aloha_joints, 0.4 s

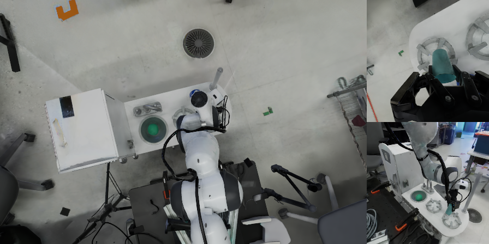R joints 2 69 -13 -86 -3 152 19, 626 -139 108, -6 -21 -97, 33 92 -22, 48. Camera 497 21 1503, 7 -1 -100, -19 -98 -1
[0.035, 1.210, -0.224, -1.509, -0.045, 2.656, 0.337, 0.54]

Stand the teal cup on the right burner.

[0.162, 1.188, -0.336, -1.701, 0.064, 2.946, 0.658, 0.09]
